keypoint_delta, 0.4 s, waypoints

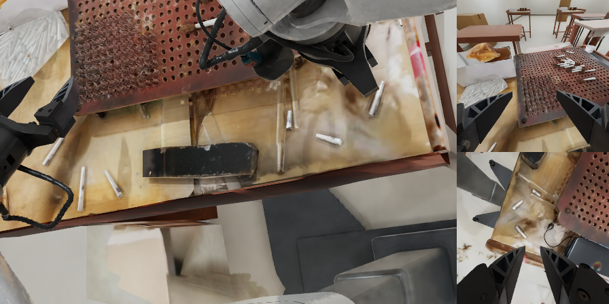R -162 605 170, -8 100 -4, -51 -1 86, 27. L -577 564 166, 9 59 80, 99 0 -12, 90. Camera 709, -46 88 9, 89 47 0

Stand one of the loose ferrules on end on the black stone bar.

R406535432562495579516496539
